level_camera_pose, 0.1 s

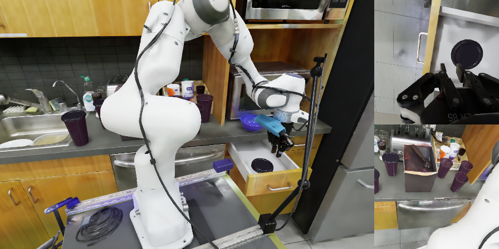R 392 534 725, 1 100 -1, -33 2 94, 27. Camera 710, 0 48 88, 100 0 0
R598634431501600499467502594027

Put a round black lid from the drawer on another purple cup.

R599631438500600500467500594026
